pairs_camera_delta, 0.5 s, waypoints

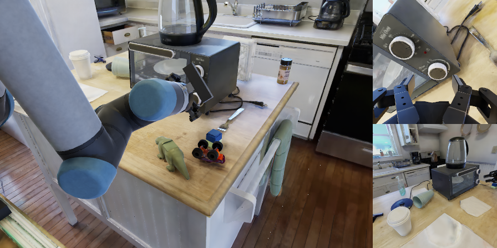R 10 -82 691, 26 -13 96, 51 86 -2, 60. Camera 419, -2 -84 -55

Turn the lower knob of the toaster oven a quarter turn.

done
